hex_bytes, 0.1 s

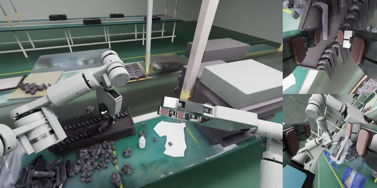R 80 338 361, -98 -10 19, 1 86 51, 101. L -202 633 562, -19 96 18, -69 -26 68, 55. Base. Camera 789, 1 61 79, 100 -1 0

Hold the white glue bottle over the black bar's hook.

8008008008008008000007FE80B7C48048067FF0FB800800800
